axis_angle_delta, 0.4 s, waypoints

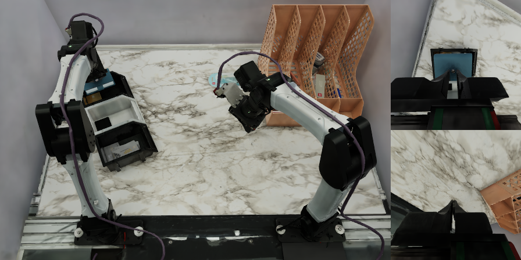R 304 -129 113, 17 22 -96, 80 -60 0, 3. L 496 382 145, 53 25 -81, 42 -91 0, 19. Camera -170 43 955, 49 0 -87, -1 -100 0

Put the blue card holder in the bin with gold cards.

right position: 0.0 0.0 0.0; rotation: -0.56 -0.68 -0.47 0.4; gripper: 0.4
left position: 0.0 -0.4 -6.3; rotation: -0.40 0.92 -0.01 4.0; gripper: 0.0
